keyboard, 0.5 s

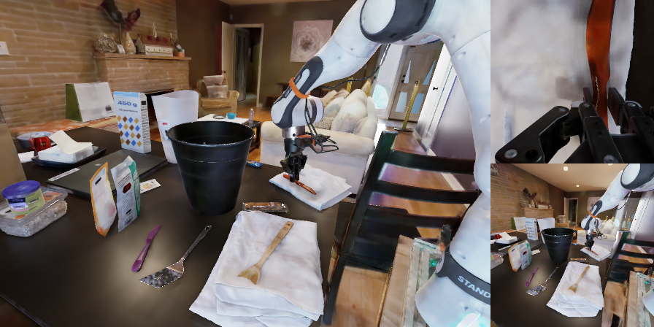R 217 433 857, 12 98 -15, -80 0 -60, 23. Camera 487, 2 40 92, 100 -4 0

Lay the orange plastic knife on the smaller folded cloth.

> d1 f10 w2 x22
